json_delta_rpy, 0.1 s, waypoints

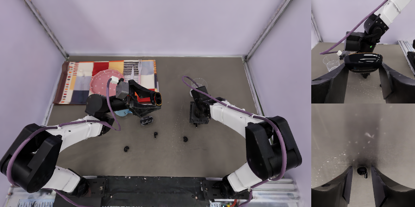R 307 -207 17, 29 -2 -96, -7 -100 0, 34. L 289 -7 276, 9 -97 24, -100 -9 0, 54. Camera 12 -10 801, 45 1 -89, 1 -100 0

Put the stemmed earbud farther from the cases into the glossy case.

{"right": {"position": {"x": 0.2, "y": 0.1, "z": -3.0}, "rotation": {"roll": 0.2, "pitch": -0.1, "yaw": 0.7}, "grip": 0.34}, "left": {"position": {"x": -3.4, "y": -0.1, "z": -1.1}, "rotation": {"roll": 0.3, "pitch": -0.1, "yaw": -1.3}, "grip": 0.39}}
